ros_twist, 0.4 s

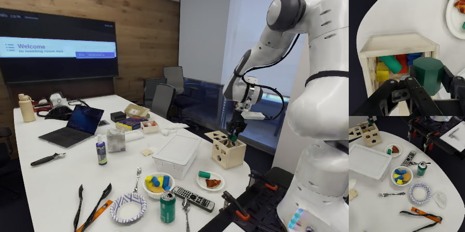R 436 -304 202, 6 14 -99, 31 94 15, 39. Camera -35 572 662, 70 -62 -34, -66 -75 2

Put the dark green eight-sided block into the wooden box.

twist: {linear: {x: 0.000, y: -0.025, z: -0.003}, angular: {x: 0.02, y: -0.01, z: 0.05}}
gripper: {position: 0.000}
